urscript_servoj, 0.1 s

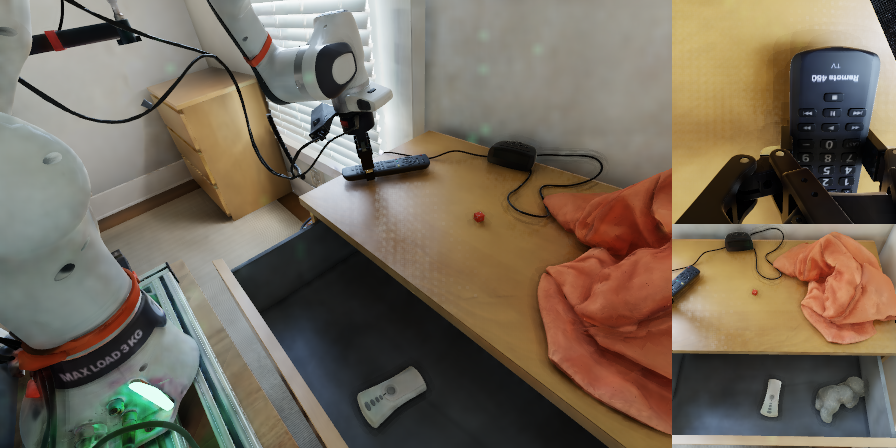R joints 28 30 -10 -120 -1 154 54, 573 169 19, 8 -6 -100, 57 82 0, 51. Camera 123 -396 432, 40 68 -61, 79 -60 -16
servoj([0.4816, 0.5253, -0.1731, -2.0918, -0.0136, 2.6879, 0.9497])
rq_move(108)

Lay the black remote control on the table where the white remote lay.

servoj([0.4816, 0.5261, -0.1731, -2.0908, -0.0139, 2.6879, 0.9497])
rq_move(206)
